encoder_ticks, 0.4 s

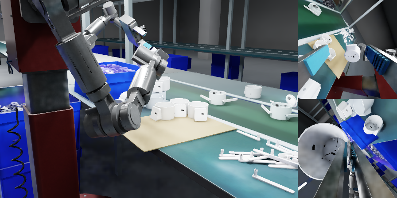R joints 116 -88 48 95 56 -39 -85, 396 23 221, 37 91 -17, -62 11 -77, 6. L joints -136 -89 81 -81 -69 106 3, 493 176 329, 9 -94 -34, -57 -33 76, 73. Camera -183 -924 389, 51 82 -25, 85 -53 0
3372,1048,2599,3129,2683,1606,1083,6,504,1030,2964,1126,1258,3256,2085,73

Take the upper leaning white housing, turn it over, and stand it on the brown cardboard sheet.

3390,1057,2586,3133,2667,1578,1060,0,504,1030,2965,1126,1258,3256,2085,74
